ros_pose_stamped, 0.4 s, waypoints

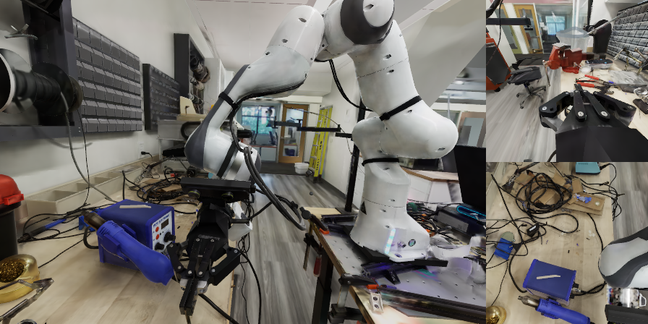R 486 343 119, 5 96 -28, 100 -5 -2, 4. Camera 417 566 361, 2 -98 -19, -100 -3 5
pose: {position: {x: 0.4856, y: 0.3426, z: 0.1195}, orientation: {x: -0.584, y: -0.546, z: -0.432, w: 0.419}}
gripper: {position: 0.0041}

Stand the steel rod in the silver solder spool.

pose: {position: {x: 0.4803, y: 0.3558, z: 0.1165}, orientation: {x: -0.571, y: -0.550, z: -0.437, w: 0.424}}
gripper: {position: 0.0000}
